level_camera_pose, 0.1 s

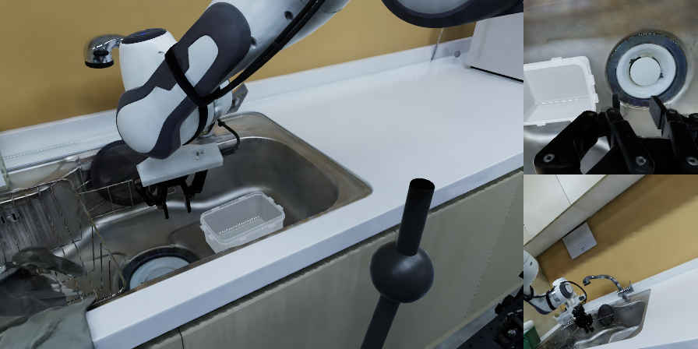R -169 487 655, 2 100 9, -91 5 -40, 40. Camera 759, 0 53 85, 100 0 0
R458622414502600509409505460040

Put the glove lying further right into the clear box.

R455608396501599513404505471040
